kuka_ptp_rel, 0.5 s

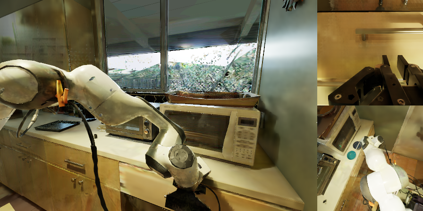R joints -45 36 -1 -103 61 149 -105, 540 -478 -51, 56 5 -83, -12 99 -2, 20. Camera 33 -602 431, 86 49 -17, 49 -87 0

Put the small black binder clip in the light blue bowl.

PTP_REL {A1 7.30, A2 -13.32, A3 -6.43, A4 -7.76, A5 -19.09, A6 -3.65, A7 19.09}
GRIP(56.4)
